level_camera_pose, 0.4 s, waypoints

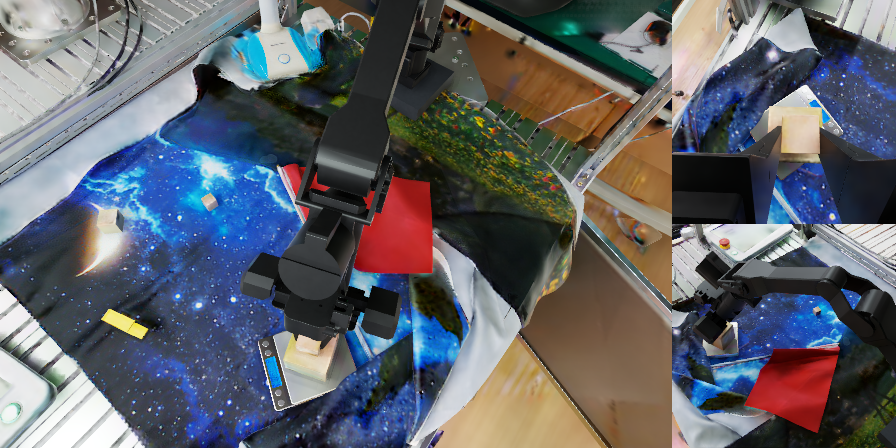R -12 546 143, -15 86 -49, -95 0 30, 25. Camera 653, 3 87 49, 100 -3 0
R497636286485586451405500530025

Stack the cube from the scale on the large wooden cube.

R497638286485586451405500530015
